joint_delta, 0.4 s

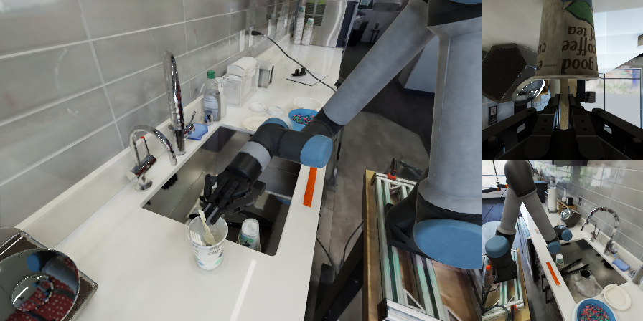R joints -192 -68 135 -148 -15 -280, 470 277 146, 17 95 -26, -99 17 0, 10. Camera 306 551 532, 28 -74 -61, -92 -39 5

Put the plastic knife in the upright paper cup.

R500504504487501507519
